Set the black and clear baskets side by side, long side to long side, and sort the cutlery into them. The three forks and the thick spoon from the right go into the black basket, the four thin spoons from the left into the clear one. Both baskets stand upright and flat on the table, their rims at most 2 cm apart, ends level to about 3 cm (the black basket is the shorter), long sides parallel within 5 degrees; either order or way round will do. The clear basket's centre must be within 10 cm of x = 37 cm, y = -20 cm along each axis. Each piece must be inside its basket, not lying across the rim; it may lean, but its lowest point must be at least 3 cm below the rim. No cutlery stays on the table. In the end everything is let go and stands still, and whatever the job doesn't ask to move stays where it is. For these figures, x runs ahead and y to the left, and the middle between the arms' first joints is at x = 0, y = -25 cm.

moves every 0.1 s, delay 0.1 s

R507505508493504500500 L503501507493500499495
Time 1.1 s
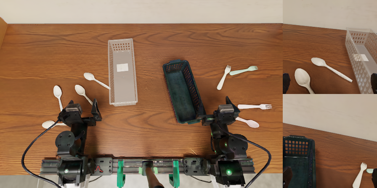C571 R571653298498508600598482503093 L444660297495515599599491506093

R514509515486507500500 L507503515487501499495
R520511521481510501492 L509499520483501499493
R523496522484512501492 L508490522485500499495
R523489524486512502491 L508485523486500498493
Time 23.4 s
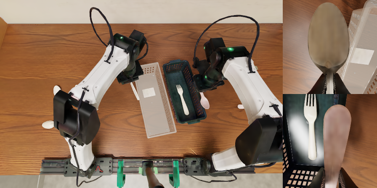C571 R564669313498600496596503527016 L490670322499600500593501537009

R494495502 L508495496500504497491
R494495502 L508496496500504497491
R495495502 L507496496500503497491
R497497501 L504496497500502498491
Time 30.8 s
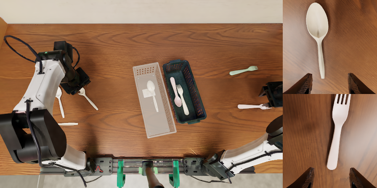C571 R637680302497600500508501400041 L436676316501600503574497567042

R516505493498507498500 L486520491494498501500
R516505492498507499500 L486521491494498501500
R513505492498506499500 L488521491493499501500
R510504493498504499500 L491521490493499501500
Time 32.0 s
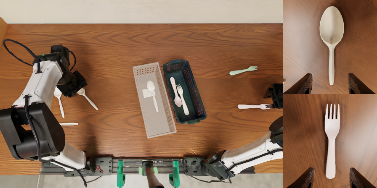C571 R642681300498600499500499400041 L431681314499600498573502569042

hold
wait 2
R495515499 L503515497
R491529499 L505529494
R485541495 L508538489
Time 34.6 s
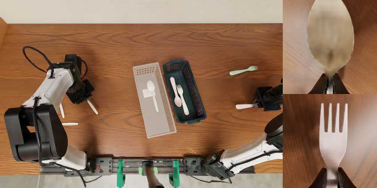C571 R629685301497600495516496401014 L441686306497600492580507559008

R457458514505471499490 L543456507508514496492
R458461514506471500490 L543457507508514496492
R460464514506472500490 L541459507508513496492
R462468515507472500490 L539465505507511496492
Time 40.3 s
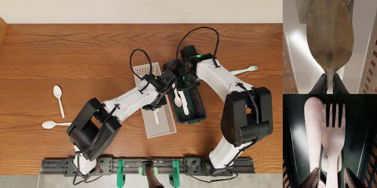C571 R550691322495600499597505522029 L516692300505600502598494520011

R502471494498502499500 L492510495498500503513
R503453506503504500500 L492487495498500503500
R507440509505506501500 L492465495498500503500
R516447513507510501506 L494451501
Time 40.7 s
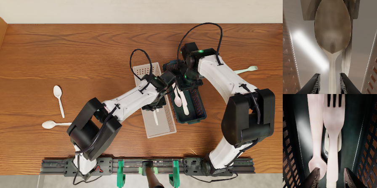C571 R550680319497600492598505521029 L513690297500600496598501520024

R523460516507514500506 L498445508505500497500
R531473513505517500500 L494446508505500497500
R533484512504519499506 L481457509504499497510
R535490512504519499506 L470467510504499498510
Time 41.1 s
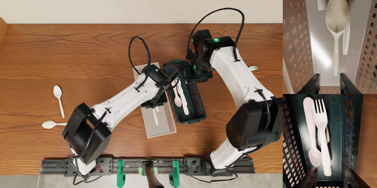C571 R558670324495600499599505509037 L512674298501600497598499521029

R533493511503518499500 L462475510503499499505
R534495511503518498500 L458484508503500499507
R535498512503519498500 L454493505502501500507
R534501511502519498500 L452500503
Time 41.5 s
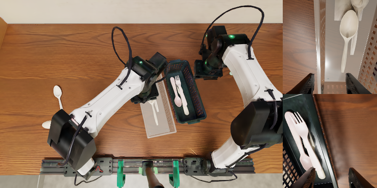C571 R567668327495600502600505492039 L501668301503600500597497525040

R535504511502519498500 L452503502500502502500
R536507513502519497500 L452505502500502502500
R536510513501519497500 L455505502
R537512513500519497500 L454505503501502501500
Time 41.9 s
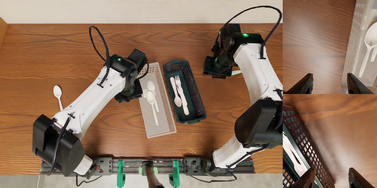C571 R577668330496600506597505476039 L486669303502600498596499528040

R538512513501520497500 L453506502
R537512512501519496500 L455506502501502501500
R538511512500519496500 L455507501
R538512512500520496500 L454507501501503501500
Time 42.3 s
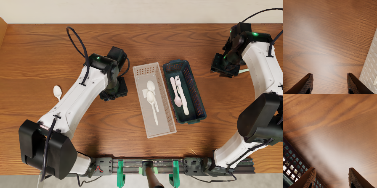C571 R587670333498600508592505460039 L473670305502600499595499530040

R538512512500519497500 L455507500501503501500
R539513510500520496500 L455507500501503502500
R540512511500520496500 L455508500500503502500
R538512511500519496500 L456508499500503502500
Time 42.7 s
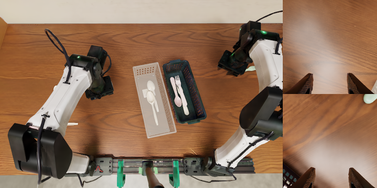C571 R597672337501600509584504445039 L459672306502600499595498532040

R539512511500520496500 L455508499500503502500
R540513510500520496500 L455509498500503502500
R539513509500520496500 L456510498499503502500
R539514509500520496500 L456511498498503502500
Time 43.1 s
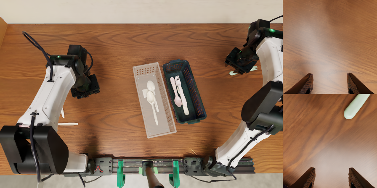C571 R607673340505599510573503432039 L445673308502600501594498535040

R540513509500520496500 L455513498498503502500
R539513509499520496500 L457514500498503502500
R540514507498520496500 L456513501498503502500
R540515506498521496500 L455511502499503502500
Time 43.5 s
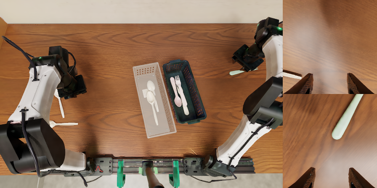C571 R617675345509599511561503421039 L432676308502600499593498536040

R538515505498520496500 L455509505500503502500
R539515504499520496500 L454507505500503502500
R538514504499520496500 L455507505500503502500
R537514503499519496500 L457508504499503502500
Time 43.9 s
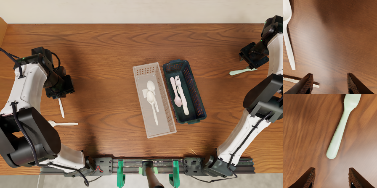C571 R626677349513599511548503412039 L419678310502600499592498538040

R529514500498515496500 L469507503499503502500
R524513498499513496500 L473506502499503503500
R521512498500511496500 L475505501499503503500
R521511498500511496500 L473505500499502503500
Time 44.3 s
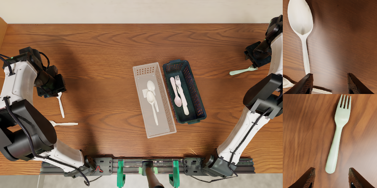C571 R632678350516598510539504408039 L411679311502600499593498538040

R522512499501510496500 L475506499499502502500
R520513498500509496500 L478506499499502502500
R518513497499509497500 L481505499499502502500
R516514496498508497500 L483505499
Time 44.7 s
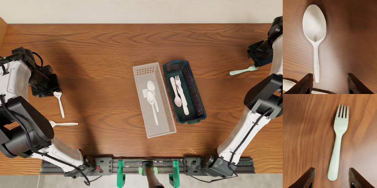C571 R635678351519597513534506406039 L406680312502600500593498538040

R517514497499508497500 L483505499
R518513497499508497500 L483505498
R517512496499507497500 L484505498
R515512496499506497500 L488505497
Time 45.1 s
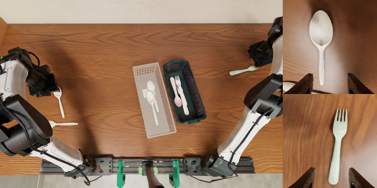C571 R636679351520597513531507405039 L403680312502600500593498537040

R513512496498505497500 L490504497
R511513493497505498500 L492504497
R510513493497505499500 L492504497
R510513493497505499500 L492504497
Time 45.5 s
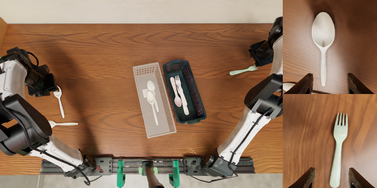C571 R637678352521597514530508405039 L403680312502600500593498537040

R509513493497504499500 L492504497
R506511495497503499500 L493503497
R502507496 L495502499
R499505498 L497501500
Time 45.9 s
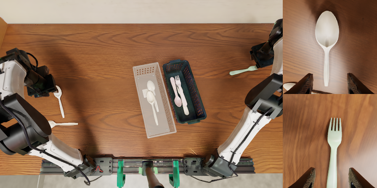C571 R640681351523597512526505404039 L401681312501600499593500536040

R498502499
R498501499
R498500500
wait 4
R494514498498500502500 L501510496
R490528496496500503500 L501519492
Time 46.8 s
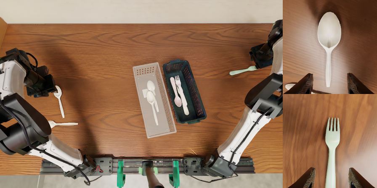C571 R640682350523597510526504403039 L400681313499600500593500536040

R488538495494501504500 L505528483498501499500
R487540496494502504500 L508531477496503498500
R489537499497501503500 L508529478497503498500
R492533501 L508527479498503499500
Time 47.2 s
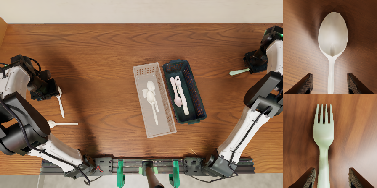C571 R637695347519598503524498403039 L400691310499600500594501535040

R495524502 L507527483498503499500
R497518502 L507526487498502499500
R495518499 L506521490498501499500
R494517498 L507521489496501498500
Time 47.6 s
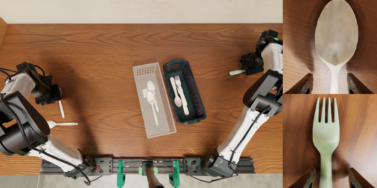C571 R637698349520598505524500403039 L400698308498600502594501534040

R494516497497500502491 L507515488496501498500
R494516497497500502491 L507512489496501498500
R495515496497500502477 L507511489496501498490
R495514495497500502481 L507511489496501498490
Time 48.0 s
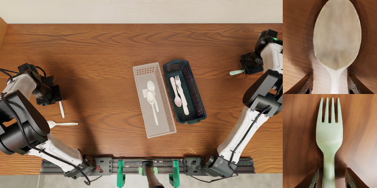C571 R637698349521598506524501403022 L400698308498600502594502533036

R496513494496500502479 L508510489496501497476
R495512495496499502486 L508510488496500497481
R496497495497500502487 L509509489496500497479
R496482496497500502487 L509509488496500497487
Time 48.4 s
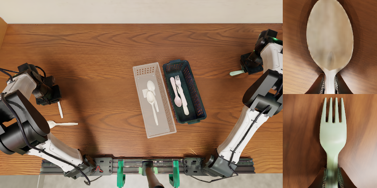C571 R637698348520598505524500403014 L399698308497600502594502533009

R498468499499500501487 L509509489496500497492
R502470509503500499490 L509509489496500497492
R496471508506496499490 L509494489496500496492
R487476502505492500490 L509479489496500497492
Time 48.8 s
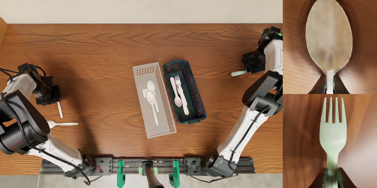C571 R636692346518598500524496403014 L400698308497600501594502533009

R478473496503489501490 L507465492498500498492
R475460500506486500490 L512458502503501501492
R476450504509485499490 L517453512508503503492
R476450503509484499490 L525451513509503504492
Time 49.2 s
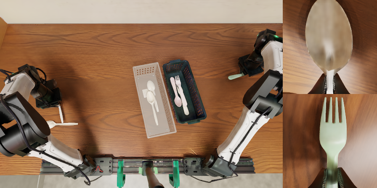C571 R629691342516599498533493406014 L405692301503600492595500532009

R483460503507488499490 L521462514508502503492
R482465502506488500490 L523464512507501502492
R480466499506487501490 L527464509506500502492
R476463497506485501490 L534459510507501502492
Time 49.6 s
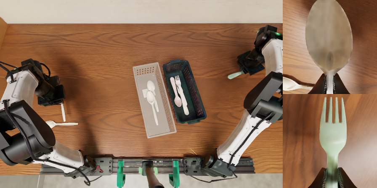C571 R624685340515599500542494409014 L413685301502600492596500528009

R481464501507488500490 L524463512508500502492
R479461501507487500490 L524464511508499502492
R475461497506485501490 L529465509507499501492
R475463496506486501490 L530465509507500501492
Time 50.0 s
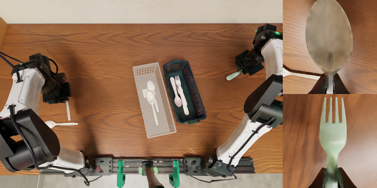C571 R618679339514599503551495414014 L422678302501600492597501525009

R472462495506484501490 L532466510509500501492
R471463493506484501490 L536469508508499500492
R469467491505482502490 L543473506508499500492
R468469491505481502490 L545477506508498499492
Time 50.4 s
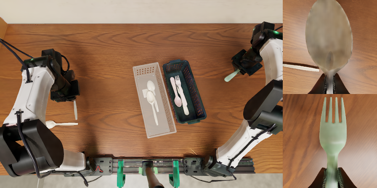C571 R611673336512599506563497422014 L433673302500600493598502521009

R468472491505480502490 L546481504507497499492
R467475490504479502490 L546484501506496498492
R467478490504478503490 L547487499505495498492
R467480490504478503490 L547488498504495497492
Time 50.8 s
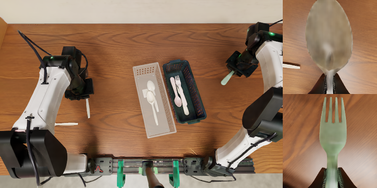C571 R602670333509599507576498435014 L447671304499600496598502519009

R467482489504478503490 L547489497504495497492
R466482489505478503490 L547489497504495497492
R466483490505477503490 L548489497504495497492
R467483491506477503490 L548489498503495496492
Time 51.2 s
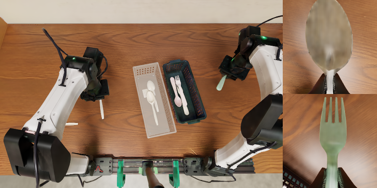C571 R592670328505600506587498451014 L462670302498600497598502518009

R467483492506478503490 L548489499503495496492
R467484491505478503490 L548490501503496496492
R467484492505478503490 L548491501503496496492
R467485491505478503490 L549491501502496496492
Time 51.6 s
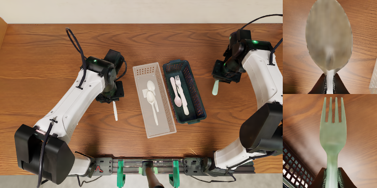C571 R583669324503600506595499469014 L476670301499600497598502518009

R469485491505479503490 L547491502503495496492
R472485492505481504490 L542491502503496496492
R476485494505484504490 L535491501502496497492
R483486496505488503490 L525490503502496496492
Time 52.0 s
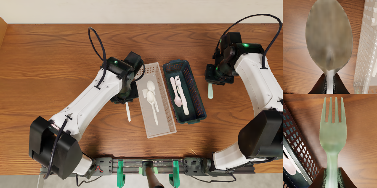C571 R576669321500600506599501486014 L488670301499600498598501518009

R485487496505490503490 L522490502502496497492
R485487496505491503490 L520490501502497497492
R485486496505491503490 L521490501502498497492
R485486498505492503490 L519491501502498497492
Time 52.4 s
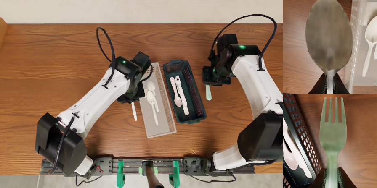C571 R573669320499600505600501493014 L493670301500600498598500520009

R487486498505492503490 L518491501502498497492
R487486497505493503490 L517491500502499497492
R488486497505493503490 L517491500502499497492
R487486497504493503490 L517491500502499497492
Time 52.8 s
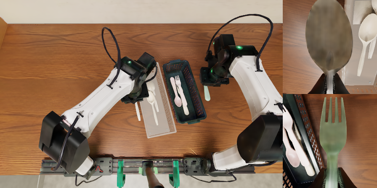C571 R571669319499600505600501497014 L496670301500600499598500520009

R490487498504494503490 L514491501502499497492
R491487499505495504490 L511491501502499497492
R493487499505496504490 L508491501502499497492
R493487498504496503490 L508491500501499497492
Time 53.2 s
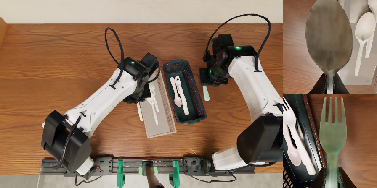C571 R570669319498600505600502500014 L497670301500600499598500520009

R494487498504497503490 L508491500501499497492
R494487499505497503490 L508490501502499497492
R494489500504497503490 L507492500
R496493499502498502490 L505495499
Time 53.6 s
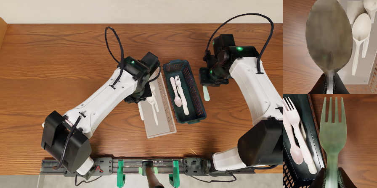C571 R569666319496600509600503502014 L499669301502600500598498521009

R497499499 L502496499
L501496500
L500497500
L500497500
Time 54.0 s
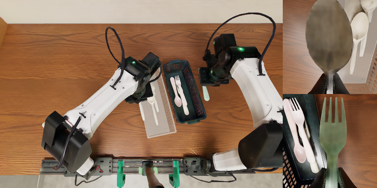C571 R568665319495599509600505503014 L499669301502600500598498521009

L500497500
L500497500
L500497500
L500497500
L500497500
L500498500
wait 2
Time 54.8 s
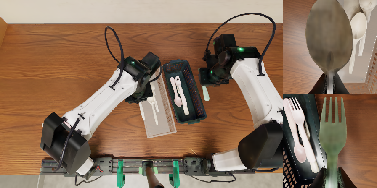C571 R568666319495599509600505503014 L499668301503600501598497521009

hold
R493500497500496501490 L515501500500500499492
R486500494499491503490 L530501499500500498492
R486499494499491503490 L529503498
R483499494499489504490 L529517497497499500492
R480500492499487504490 L530527498496498500492
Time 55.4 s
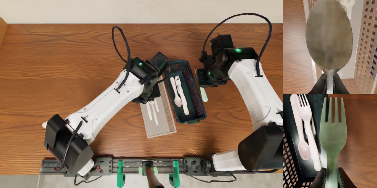C571 R564665317493599508599507511014 L508665300507600504598493519009

R483500493499489504490 L525526499496498500492
R478503490499493503490 L519534499496498501492
R472506488500497502490 L515541501497498501492
R476506489 L509540499497499502492
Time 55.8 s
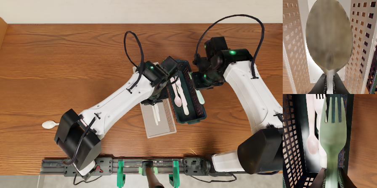C571 R557667313490599505597509522014 L518670302512599506597487519009

R480512493 L499551492494499505492
R482520495501504501490 L494557493494499505492
R486519495499503501490 L493551492494499506492
R491525497499503500490 L491550490493499506492
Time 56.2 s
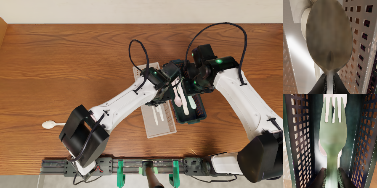C571 R550672310489599505597510523014 L519681302512599506597487519009

R496531501500504500490 L492548492494499505492
R498540499499503500490 L491544492494499505492
R500544498498503500490 L490540490494500506492
R501544499497502499490 L490529491495500505517
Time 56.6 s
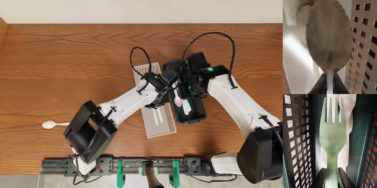C571 R548681311487599510597510522014 L519688302512599505597487520009

R501543498495502499490 L491522492495500505517
R501533498495502499490 L491506492495499505513
R501523498496502499490 L491490492495499505500
R501517499497502499490 L495475496497499503500
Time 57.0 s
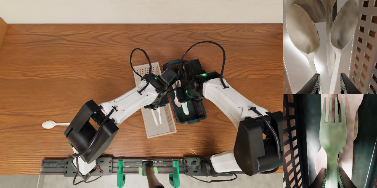C571 R549690310488599508597510522014 L517688299507600501598493520024

R500514500 L502477503
R501512500497502499517 L497473503501498499500
R501510500498502499517 L489469499500496500500
R501508500498502499513 L486462499501494500500
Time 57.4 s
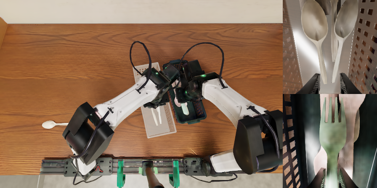C571 R548691310488599508597510522029 L516679299506600500598494521024

R501497500 L477467501502490499510
R501486500 L467477501502486499510
R500477503 L460488499500484501505
R497466513504501501500 L453501493497483503507
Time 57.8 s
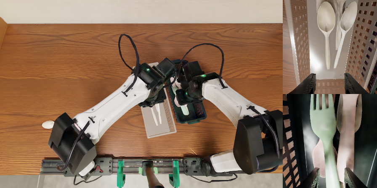C571 R549690306490599501597510521029 L509666298510599505595489530034

R497461517506501501500 L451509491496483504507
R497462515505501501500 L451512491496483504500
R499463514504501501500 L451512491497482504500
R500463513504501501500 L451513490497482504500
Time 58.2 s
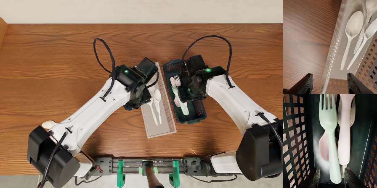C571 R549679307489599502597510521029 L495666295508600504588491546040

R501464514505502501500 L453513492497483504500
R507466515505502501509 L453514493497483504500
R513468515504501501509 L452516492497483504500
R518471515504501501505 L453517491497483504500
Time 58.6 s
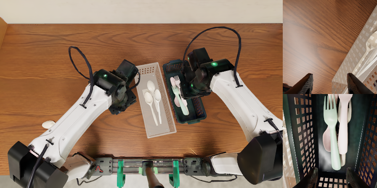C571 R551670308490599502597510520038 L481667293507600504579492561040

R522476515505500501510 L453516491497483504500
R524480514505499501510 L452516491497483504500
R525483514504499501505 L453516491497484504500
R526485514504498501511 L453516490497485504500
